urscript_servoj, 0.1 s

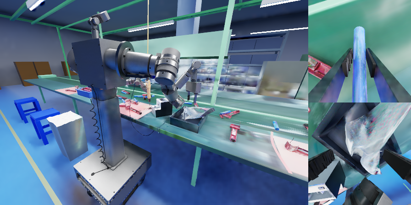R joints 144 -82 -55 -109 -65 143 -25, 419 -542 184, -7 -3 -100, -68 -73 7, 96. L joints 35 90 -33 -54 -19 69 -37, 676 86 62, 52 -24 -82, -42 -91 0, 25. Camera -570 -795 518, 78 52 -34, 55 -84 0
servoj([2.5112, -1.4372, -0.9569, -1.8977, -1.1335, 2.4885, -0.4435]) # right
rq_move(0) # right
servoj([0.6142, 1.5632, -0.5782, -0.9474, -0.3361, 1.2050, -0.6417]) # left
rq_move(187) # left

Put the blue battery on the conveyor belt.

servoj([0.6189, 1.5632, -0.5762, -0.9399, -0.3338, 1.1929, -0.6415]) # left
rq_move(215) # left
